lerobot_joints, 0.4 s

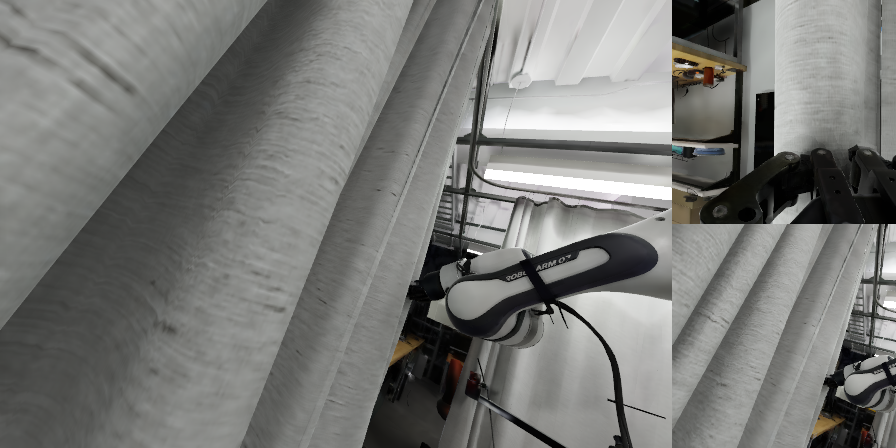R joints -29 -12 0 -140 -4 193 5, 571 -309 510, 79 -44 -42, 48 88 -1, 13. Camera 309 377 484, 66 -73 20, -73 -55 41
{"j1.pos": -29.4, "j2.pos": -12.4, "j3.pos": -0.3, "j4.pos": -140.3, "j5.pos": -4.1, "j6.pos": 193.2, "j7.pos": 4.7, "grip.pos": 14}

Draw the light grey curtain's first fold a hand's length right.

{"j1.pos": -30.6, "j2.pos": -3.8, "j3.pos": -3.8, "j4.pos": -130.1, "j5.pos": -4.1, "j6.pos": 189.2, "j7.pos": 4.2, "grip.pos": 0}
